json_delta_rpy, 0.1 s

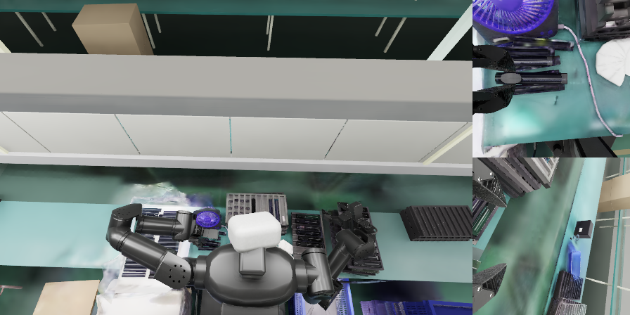R 374 -439 240, 74 33 -59, 41 -91 1, 92. L 205 246 62, -1 -14 -99, -99 10 0, 21. Camera -89 41 1417, 54 2 -84, 3 -100 0

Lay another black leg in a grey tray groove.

{"left": {"grip": 0.10}}
